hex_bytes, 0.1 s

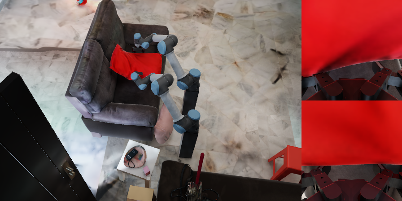R -138 2441 2345, 3 100 5, -100 2 9, 85. L -120 2487 1961, 16 89 43, 96 -4 -28, 85. Camera 3057, 0 82 57, 100 0 0

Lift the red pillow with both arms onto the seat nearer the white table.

9007FD7F280080080000272884578980080080000E
